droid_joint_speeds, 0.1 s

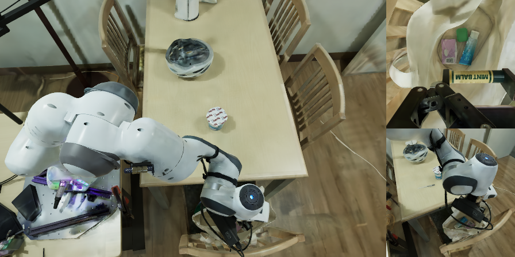R joints -24 39 -1 -107 1 146 -50, 579 -263 78, 0 1 -100, -43 90 0, 66. Camera 404 -384 1111, 6 45 -89, 99 -14 0

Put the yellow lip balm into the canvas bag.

[0.01, 0.00, -0.01, 0.00, 0.01, 0.00, -0.01, 0.70]
